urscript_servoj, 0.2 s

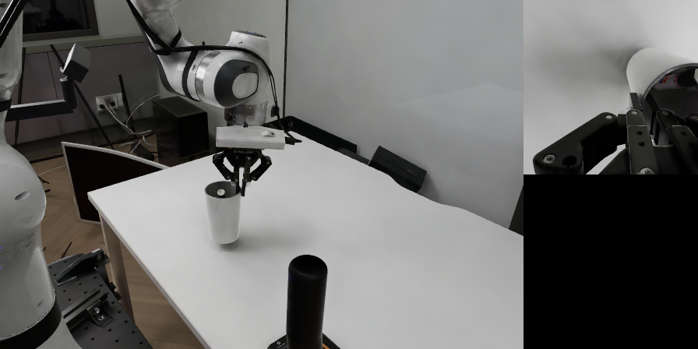R joints 6 15 10 -132 2 143 -41, 491 148 147, -7 4 -100, -81 58 8, 6. Camera -14 -527 630, 57 68 -47, 77 -64 0
servoj([0.1069, 0.2531, 0.1673, -2.2997, 0.0399, 2.5037, -0.7141])
rq_move(237)

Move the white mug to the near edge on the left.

servoj([0.1381, 0.1917, 0.2182, -2.3781, 0.0286, 2.5268, -0.7834])
rq_move(255)
